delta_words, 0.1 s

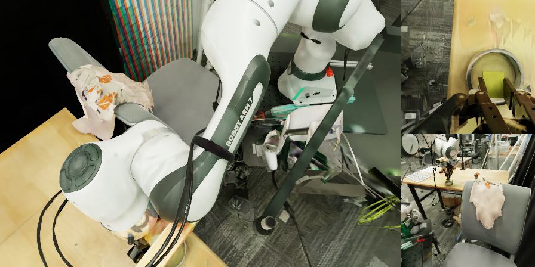R -70 644 47, 25 95 -20, -62 0 -78, 25. Camera 686, 1 89 46, 100 -1 0

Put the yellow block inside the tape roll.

R right 1 near 16 tipnear 1 ccw 6 tipright 1 close 25
